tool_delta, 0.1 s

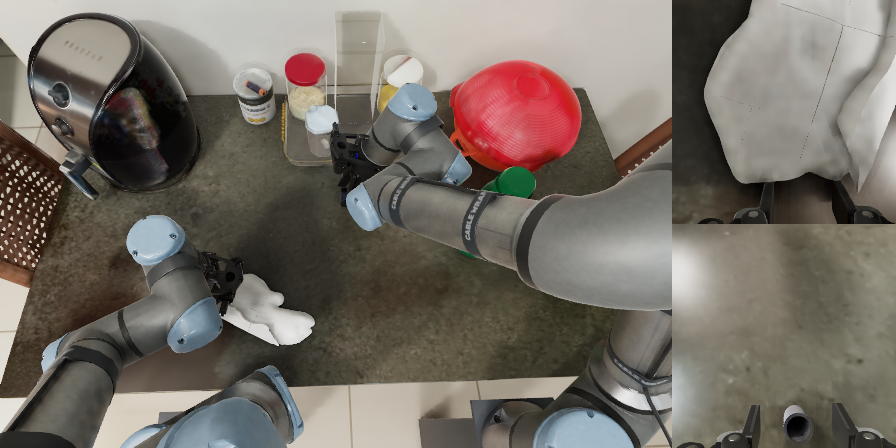R 28 816 472, -37 93 -5, -13 1 99, 52. L -256 842 232, 0 100 0, -14 0 -99, 43. Camera 858, 1 90 43, 100 -1 0

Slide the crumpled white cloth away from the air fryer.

R500500500500500500501 L574498501500500500499
